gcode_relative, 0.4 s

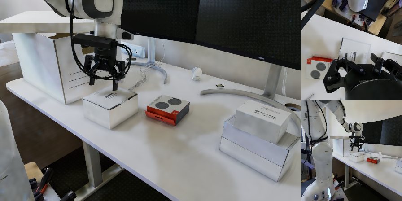R 374 143 114, -23 -6 -97, -42 91 4, 88. Camera -13 -528 472, 59 65 -48, 74 -67 0

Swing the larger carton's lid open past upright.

G91 G1 X34.5 Y12.8 Z-0.3 A2.4 B-3.0 C6.6 S87.5
